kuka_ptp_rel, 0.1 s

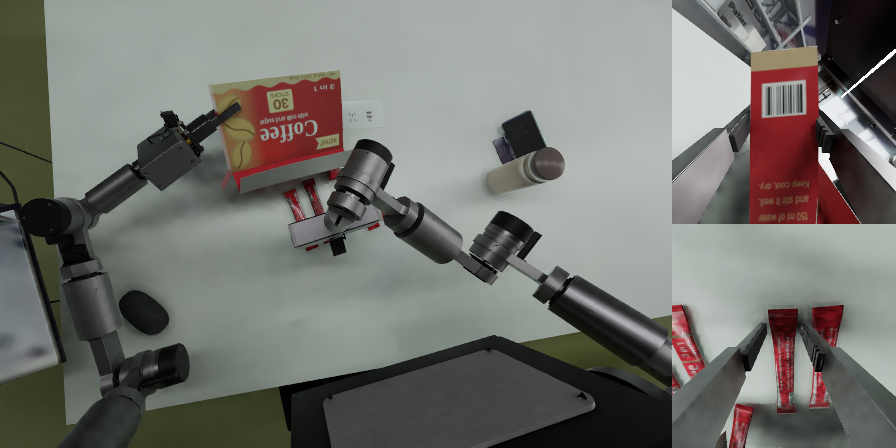R joints 143 -118 -128 -55 19 113 -135, 369 20 15, -6 -1 -100, -10 100 -1, 35. L joints -102 -88 88 -87 -89 64 31, 622 160 167, 46 -89 3, -58 -28 77, 45. Torso joints 577. Base. Camera 342 104 723, 6 -15 -99, -22 -97 13

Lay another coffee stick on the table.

R: PTP_REL {A1 0.49, A2 -0.18, A3 0.35, A4 -0.46, A5 0.04, A6 0.89, A7 0.11}
R: GRIP(39.4)
L: GRIP(38.7)
